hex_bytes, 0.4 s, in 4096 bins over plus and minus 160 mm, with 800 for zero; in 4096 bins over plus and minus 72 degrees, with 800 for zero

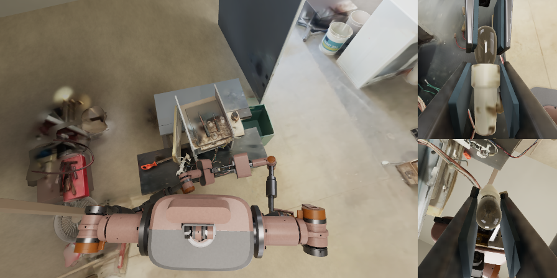R 77 1232 314, -97 20 -13, 20 41 -89, 16. L 39 1233 307, 62 73 29, 20 21 -96, 21. Camera 1353, -1 92 39, 100 1 0

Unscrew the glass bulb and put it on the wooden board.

80C80B7FB7F9802305DE47FB807800800800800E35
